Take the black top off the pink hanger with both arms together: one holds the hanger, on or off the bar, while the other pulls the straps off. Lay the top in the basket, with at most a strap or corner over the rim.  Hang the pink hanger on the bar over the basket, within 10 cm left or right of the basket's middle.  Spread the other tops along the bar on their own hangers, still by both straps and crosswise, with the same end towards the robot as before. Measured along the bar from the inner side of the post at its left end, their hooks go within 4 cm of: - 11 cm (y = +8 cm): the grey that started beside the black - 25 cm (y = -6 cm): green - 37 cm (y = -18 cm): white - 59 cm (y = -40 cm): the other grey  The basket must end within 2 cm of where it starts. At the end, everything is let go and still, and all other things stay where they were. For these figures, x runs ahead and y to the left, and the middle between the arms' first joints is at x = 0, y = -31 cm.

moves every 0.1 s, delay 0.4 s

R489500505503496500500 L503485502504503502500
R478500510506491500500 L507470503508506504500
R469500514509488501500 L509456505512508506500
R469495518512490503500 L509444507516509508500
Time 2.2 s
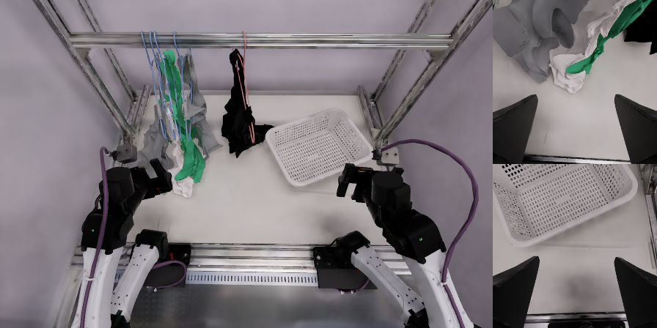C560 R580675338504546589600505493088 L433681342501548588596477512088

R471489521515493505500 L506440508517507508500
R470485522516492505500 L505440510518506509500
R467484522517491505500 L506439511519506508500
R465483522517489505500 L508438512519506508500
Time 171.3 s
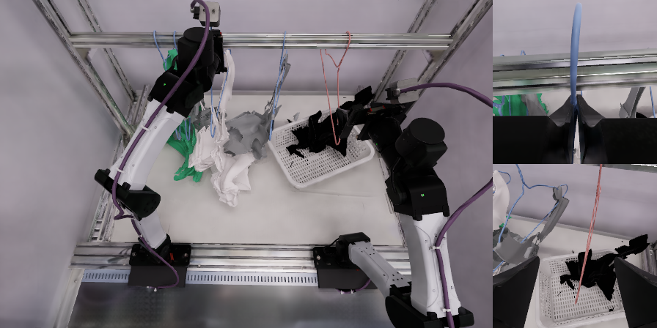C560 R569627363478501597598501522088 L482622408509516598600501491004

L512512505510502498497
L517501504513502497497
L531496504512502498497
L538496503509502499497
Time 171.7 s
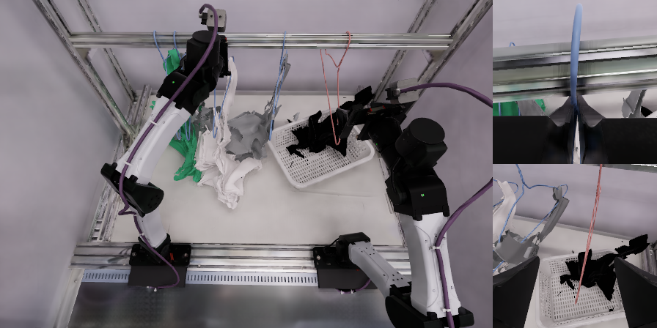C560 R569627363478501597598501522088 L484631412510521597599502489004

L538497501506503500497
L537501502504502500497
L530500503503501501497
L530498502503501500497
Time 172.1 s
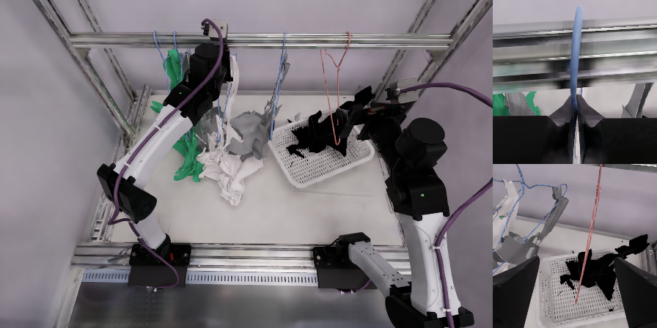C560 R569627363478501597598501522088 L486634413510512599599500490004

L531498500503503499497
L529499499502503499497
L526501498502503499497
L524502499501503499497
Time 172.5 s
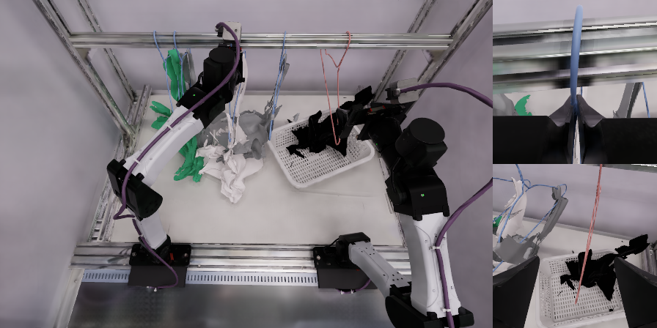C560 R569627363478501597598501522088 L494634414510509599599501490004

L521503499
L520503500
L521504500
L519504499
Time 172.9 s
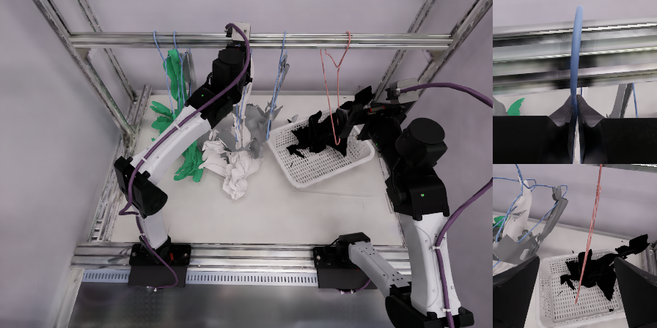C560 R569627363478501597598501522088 L499634414512508599599502488004

L517503499
L514502499
L513502499
L513502499
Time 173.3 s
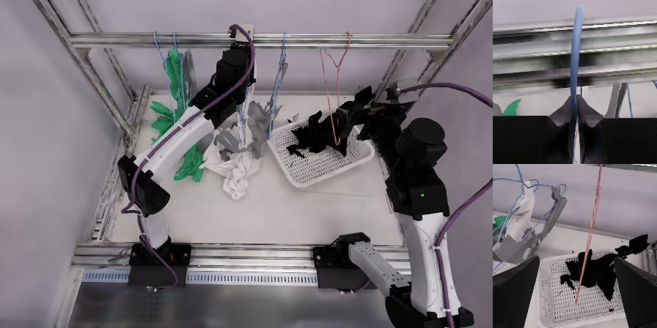C560 R569627363478501597598501522088 L501634414512507599599501488004

L512502499
L511502499
L507502499
L504502499
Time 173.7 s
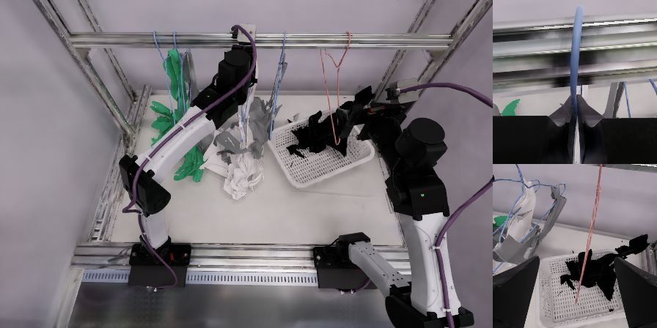C560 R569627363478501597598501522088 L502634414512507599599501488004

L501502500
hold
hold
hold
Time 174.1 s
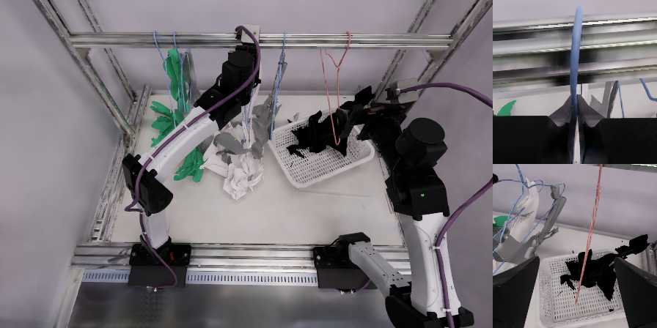C560 R569627363478501597598501522088 L505634414513506599599501487004

hold
hold
hold
hold
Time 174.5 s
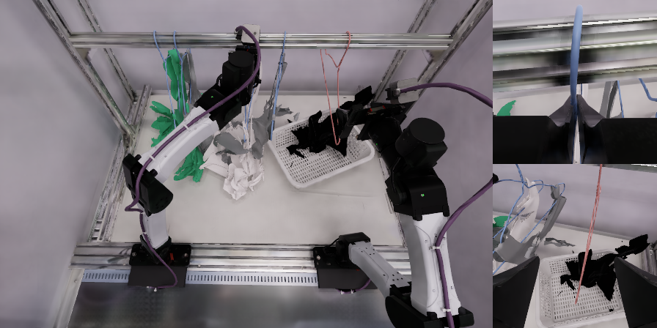C560 R569627363478501597598501522088 L505634414513506599599501487004

hold
hold
hold
L500501500500500501525
L500501500500500501525
L500501500500500501522
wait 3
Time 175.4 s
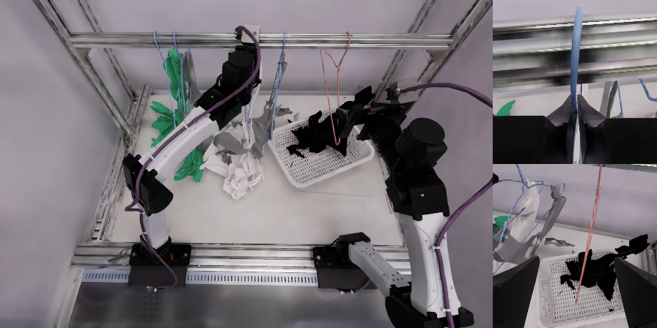C560 R569627363478501597598501522088 L505634414513506599599500487016

hold
hold
hold
L498496486
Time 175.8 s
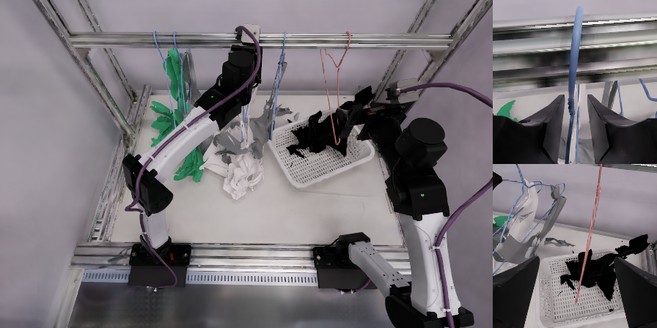C560 R569627363478501597598501522088 L505634414513506599599500487028

L496491473502500500500
L494487461
L488479452504499499500
L478469453506497498500
L471470457507496498500
L457478472505493499505
L448487485503491500505
L444493494501490500500
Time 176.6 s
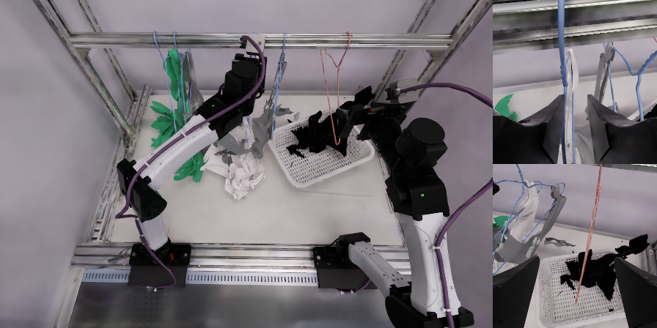C560 R569627363478501597598501522088 L508634404516507598599502484028

L441497498501490501500
L438499500500489501500
L437500499500490501500
L454499498500493501500
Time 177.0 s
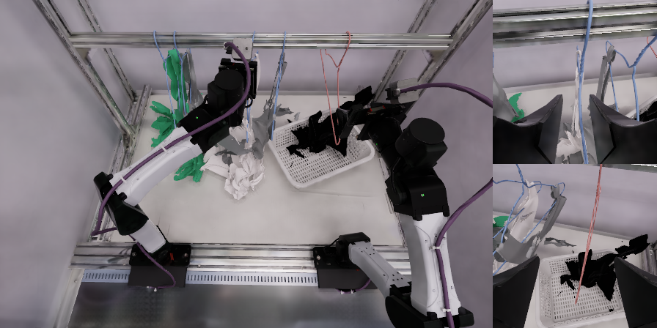C560 R569627363478501597598501522088 L500627394514501599599500486032

L455501497500494502508
L456503497499495502508
L449507498498494503506
L458504497498495503500
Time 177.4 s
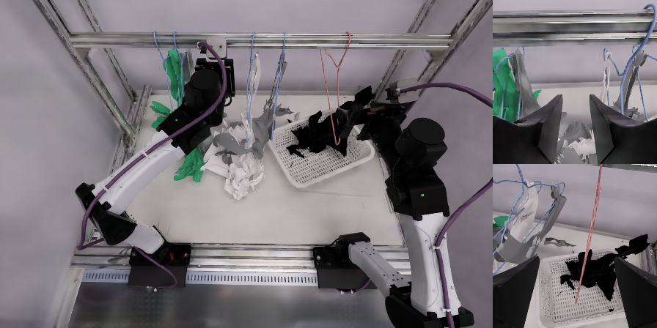C560 R569627363478501597598501522088 L484626395504500600600499496032

L458503496498495503500
L459506496498496503500
L454510498497495503500
L459511497496496503500
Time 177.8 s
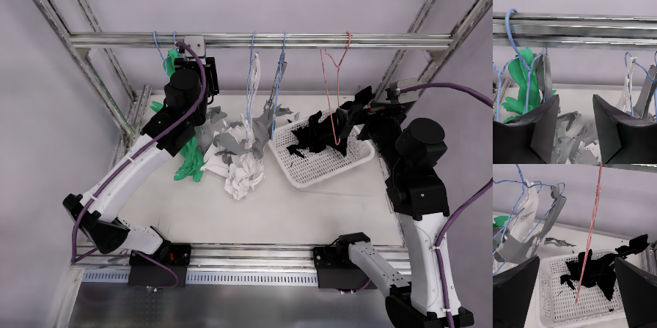C560 R569627363478501597598501522088 L471625395497499600600498503040

L467508499497498503505
L474509501497500503505
L476511504497500503500
L479512503496500503500
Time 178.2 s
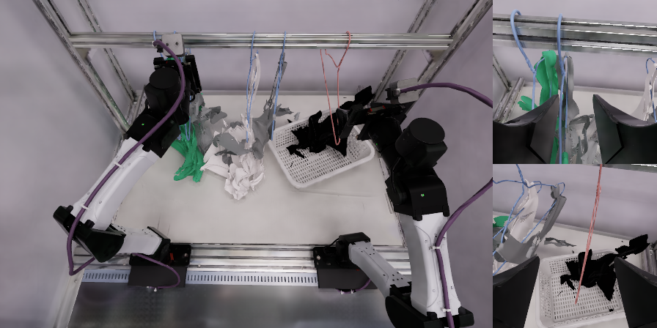C560 R569627363478501597598501522088 L459624395491499600600498509040

L483510502496501503500
L485509500497501502500
L485508500497501502500
L486507499
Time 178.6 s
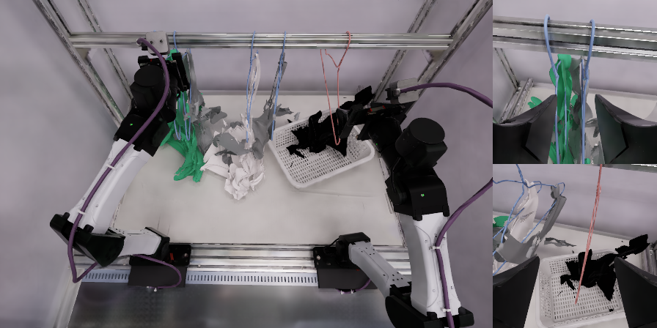C560 R569627363478501597598501522088 L451623396489498599599498511044

L486507499
L486506499
L488506498
L491506497
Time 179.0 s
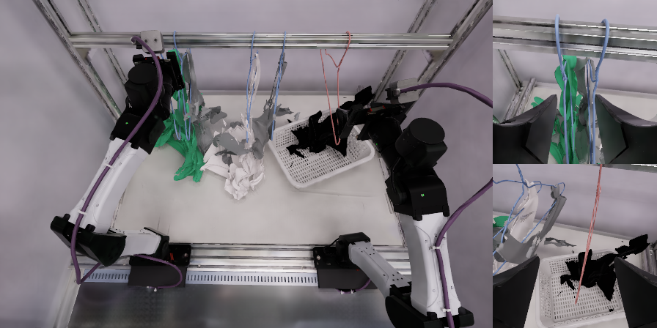C560 R569627363478501597598501522088 L448624397489499599599499511044

L494506496
L494506495
L494506495
L493505495
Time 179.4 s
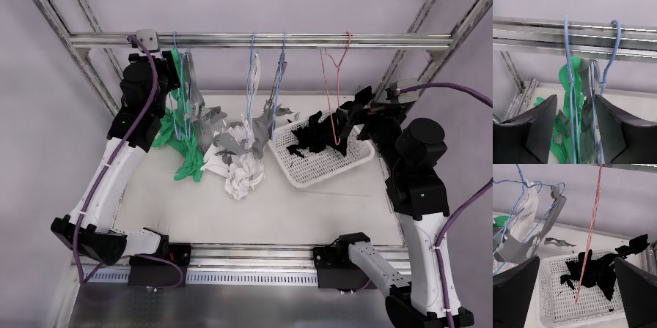C560 R569627363478501597598501522088 L446624398489500599599499511044

L494505496
L495504497
L498504499
L500504501
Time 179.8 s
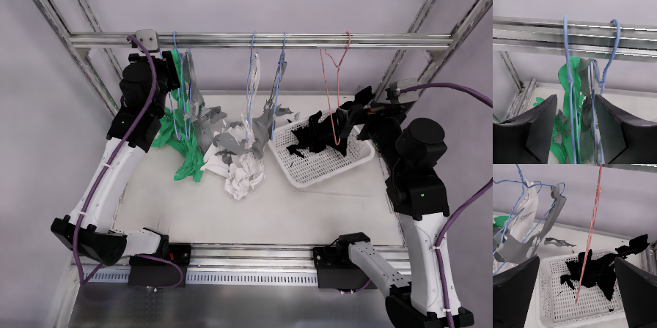C560 R569627363478501597598501522088 L445625398490500600600499510044

L500502501
hold
hold
hold
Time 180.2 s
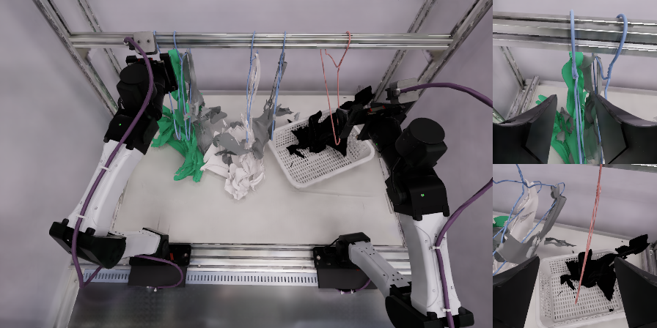C560 R569627363478501597598501522088 L444625397490501599599500510044

L499507510501498500500
L498515519501497500500
L497519528501496500495
L497518532501496499495
L499510526502497499500
L499503522503498499500
L499498519504499498500
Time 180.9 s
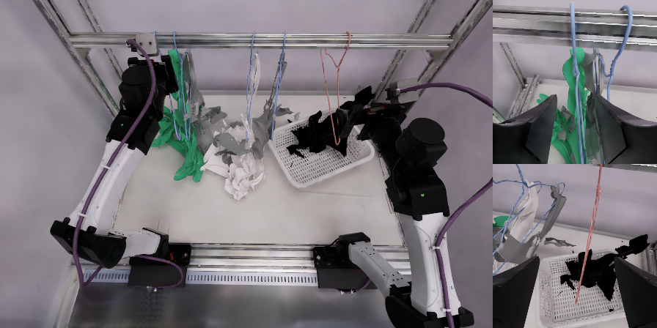C560 R569627363478501597598501522088 L444629399489502599599501511044

L498497520504499498500
L500497517504500499500
L502494515504501499500
L502490513505501498500
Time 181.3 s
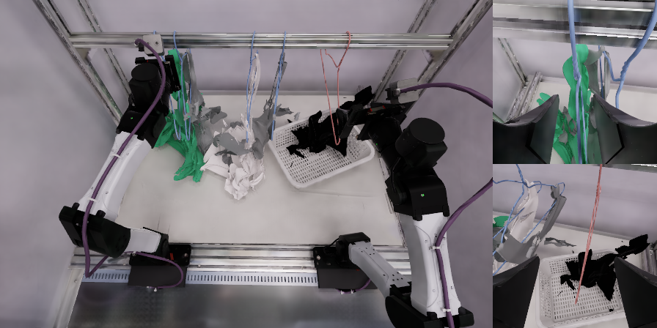C560 R569627363478501597598501522088 L443634406486504599599502514040

L501490513504500498500
L501491514504500498500
L501489515504500498500
L501486513505500498500
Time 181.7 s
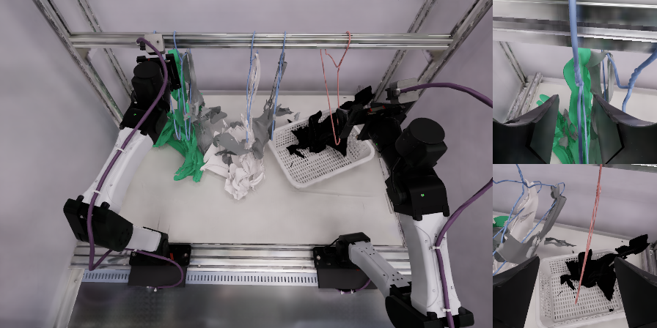C560 R569627363478501597598501522088 L442637409486505599599502514040

L501483510506500498500
L502482507506501498500
L502483505506501498500
L502483505506500498500
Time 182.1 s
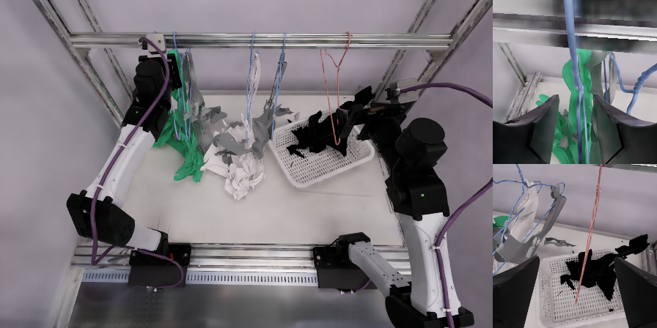C560 R569627363478501597598501522088 L441639412485506599599503514040

L502483504506500498500
L502484504506500498500
L502485504505500498500
L501490503503500499500
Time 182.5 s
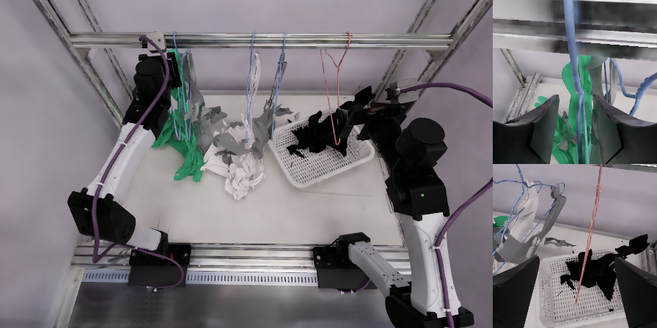C560 R569627363478501597598501522088 L441639413486506599599503514040

L501495502
hold
L500502500
L500502500
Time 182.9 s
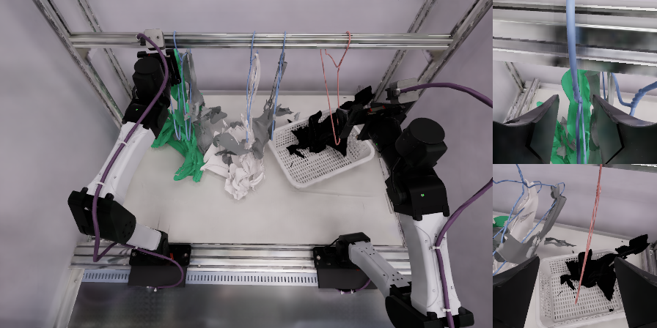C560 R569627363478501597598501522088 L442635414486502599599501514040

L500502499
L500502499
L500502499
L500502499
L500502499
hold
L500502499
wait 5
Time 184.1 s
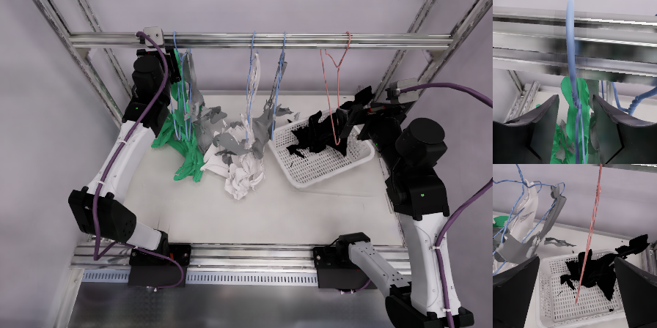C560 R569627363478501597598501522088 L442634415486501599599501514040

hold
L500500500501500500460
L500500500501500500460
L500500500501500500474
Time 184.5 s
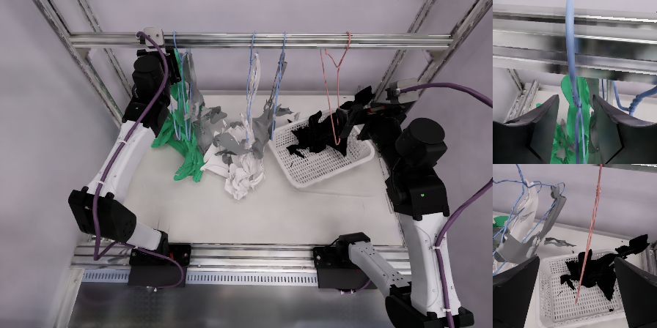C560 R569627363478501597598501522088 L442635415486502599599501514040

L500500500500500499494
L500500500501500499494
L500500500501500499494
hold
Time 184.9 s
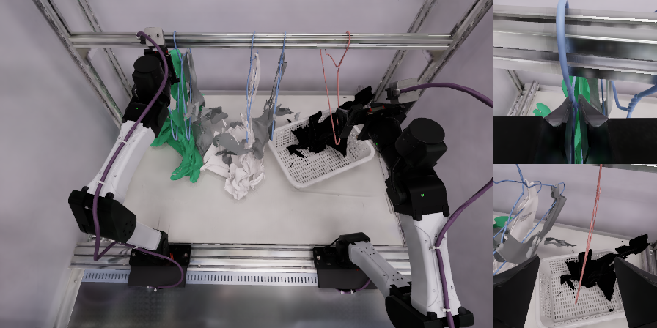C560 R569627363478501597598501522088 L442635415486502599599501513007

hold
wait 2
L492496499
L485491499
L478487498
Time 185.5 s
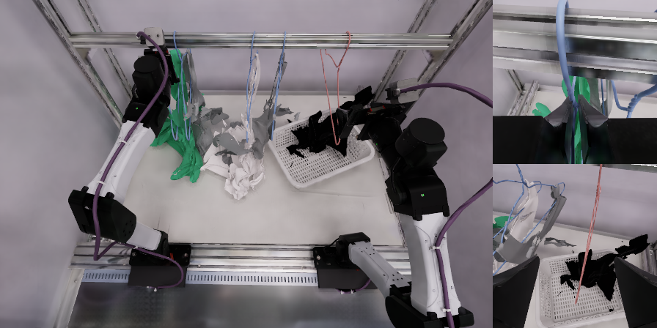C560 R569627363478501597598501522088 L442635415486502599599501513007

L473482497
L475477495
L479472493
L485467491
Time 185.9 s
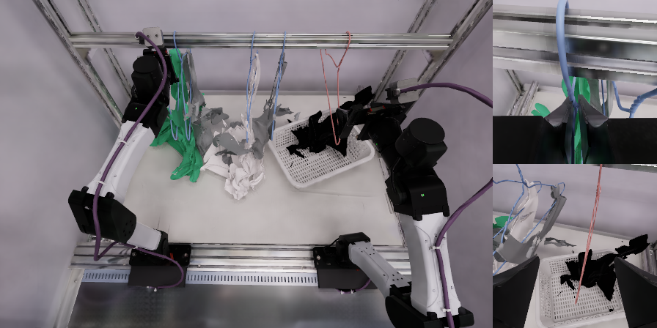C560 R569627363478501597598501522088 L440635415486501599599500514007

L490465489503502500494
L495469491504502500494
L497474492504502500494
L498478494504501500494
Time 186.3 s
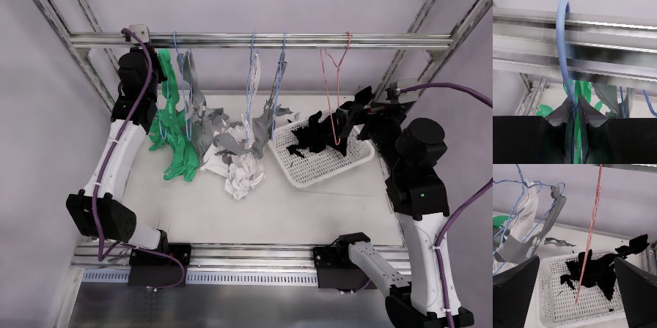C560 R569627363478501597598501522088 L432634415484504599599501516007

L498479494504501500494
L498477494505501500494
L498476494505501500494
L498477495505500500494
